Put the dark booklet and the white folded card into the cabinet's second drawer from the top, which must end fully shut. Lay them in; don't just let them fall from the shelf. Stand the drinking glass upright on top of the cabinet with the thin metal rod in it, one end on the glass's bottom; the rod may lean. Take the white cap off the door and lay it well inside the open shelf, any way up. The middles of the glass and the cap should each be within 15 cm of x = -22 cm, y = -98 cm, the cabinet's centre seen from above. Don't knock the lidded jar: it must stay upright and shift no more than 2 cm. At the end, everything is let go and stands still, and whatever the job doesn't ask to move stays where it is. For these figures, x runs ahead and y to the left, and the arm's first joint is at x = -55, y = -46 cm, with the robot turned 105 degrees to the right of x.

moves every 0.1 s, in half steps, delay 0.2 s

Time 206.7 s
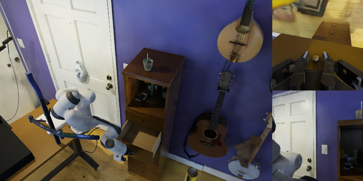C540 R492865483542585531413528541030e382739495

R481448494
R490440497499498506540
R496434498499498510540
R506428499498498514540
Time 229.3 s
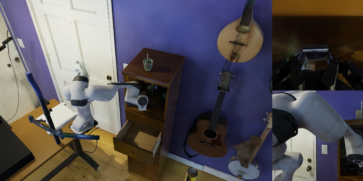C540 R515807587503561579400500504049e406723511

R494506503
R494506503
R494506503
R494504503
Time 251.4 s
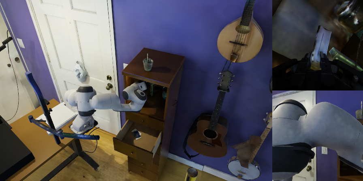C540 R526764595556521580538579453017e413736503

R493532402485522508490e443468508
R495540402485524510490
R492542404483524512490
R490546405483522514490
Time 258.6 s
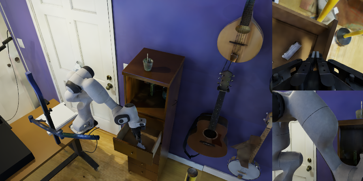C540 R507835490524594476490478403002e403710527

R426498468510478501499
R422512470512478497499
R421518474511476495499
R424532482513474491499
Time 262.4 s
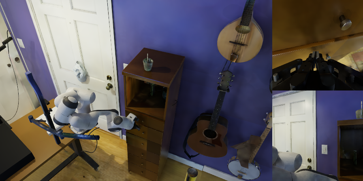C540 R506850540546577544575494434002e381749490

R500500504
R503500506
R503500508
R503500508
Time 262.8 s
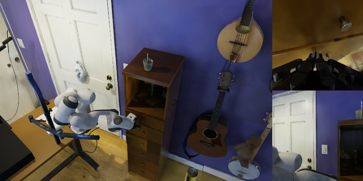C540 R506850540546577544575493434002e382749490

R503500508
R503500508
R505500511
R505500513
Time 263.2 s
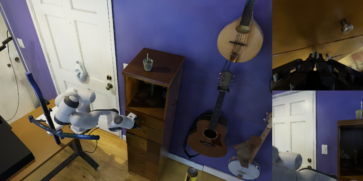C540 R506850541546577544575493434002e383748490

R500500500
R500500500500500500499
hold
hold
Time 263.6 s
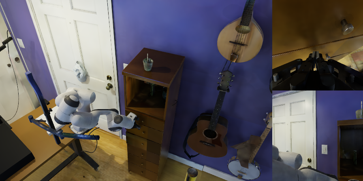C540 R506850541546577543574493434002e383747491

hold
R503488490498500502499
R506478479499500506499
R508462463497500510499
R505456455497498512499
R499440458498498514499
R496428462498498516499
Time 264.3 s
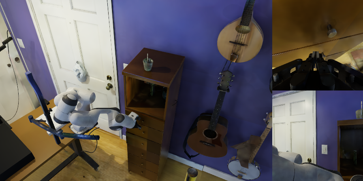C540 R508845536543580542574495433002e381745492

R489414469496498517499
R483412474496498515499
R475396477496498517499
R473382473496500521499
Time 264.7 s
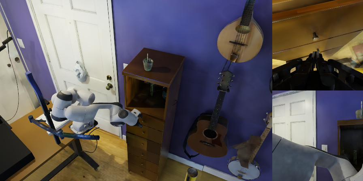C540 R507827529533585540575502434002e374739496

R472368467496500523499e477468525
R475368471496498521499e490470523
R473372471496498521499
R471372471496498523499
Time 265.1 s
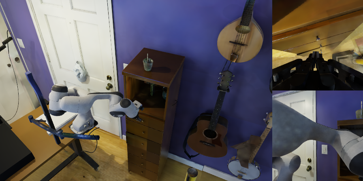C540 R503801524522590537574510434002e370731502

R467368477496498523499
R466366486498500522499
R458372499498502520499
R453374507498504520499
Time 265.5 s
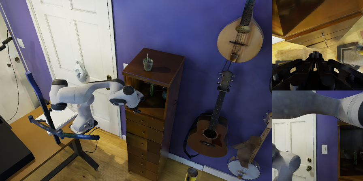C540 R498778520510593535573517434002e372725507

R445378526498506520540
R437382535500508518540e503474530
R431392550500510516540e489482525
R428402558502512516540
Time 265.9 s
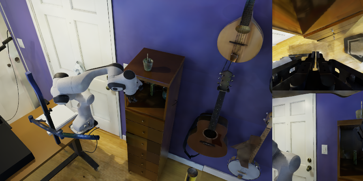C540 R489752523498594533567526430009e374718513

R425412569502514514540
R424416575502514514538
R422418577499514512529
R424420577502514514520
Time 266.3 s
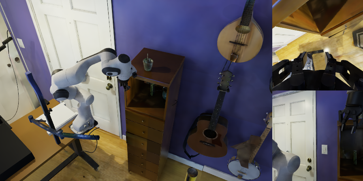C540 R475732537492594534557533425046e372714519

R424424581502516514511
R421430585502514516500
R420444593500514516500
R418454597498516516500
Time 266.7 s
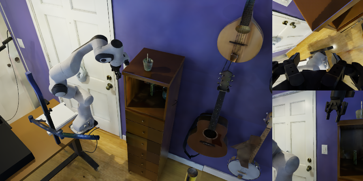C540 R460716554487592536545538419070e367711525

R421472603498516518500
R419484605498514520500e473502513
R421506607498514522500e473506507
R423518609498512522500
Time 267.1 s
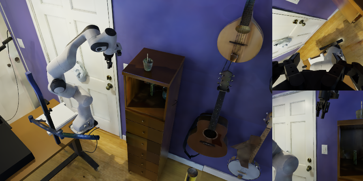C540 R444708576480591536530541414070e363710530

R427534609500512520500
R433542608498512520500
R433550606498512520500
R435552606498512522500
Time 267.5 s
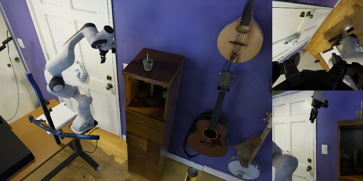C540 R428713601467587537514543411070e357710533

R437554605498512522500
R437554605498512520500
R435552606498512520500
R435552606498512520500e493500507
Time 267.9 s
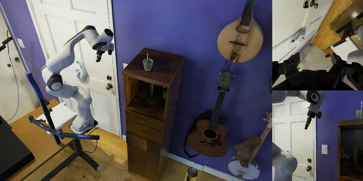C540 R417723621458582538501542409070e353711535

R439558601498510520500e499498506
R439562601498510520500
R439566601498512522500
R440568599498512520500
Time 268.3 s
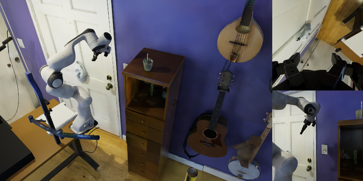C540 R404735643449576540487539409070e352711537

R440574593498512520500
R440578591498512520500
R441584585500514520500
R441586583500514518500
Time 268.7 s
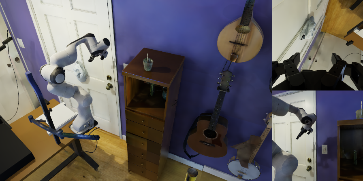C540 R389752665441568544471533410070e354708542

R442590579500512516500
R442592579498512516500
R446596576500512518500
R446598572500514518500
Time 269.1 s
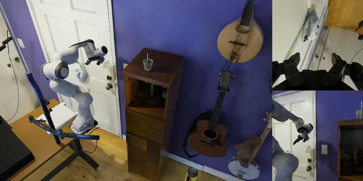C540 R377771681437561548459526413070e359704550

R445598570500514516500
R446596572500514516500
R449586568502512516500
R457580563502510514500
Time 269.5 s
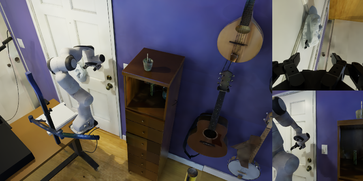C540 R367789693435555553448519417070e368700562

R465562552501508510500
R471550545501508510500
R479534532503506508500
R486526524502504504500
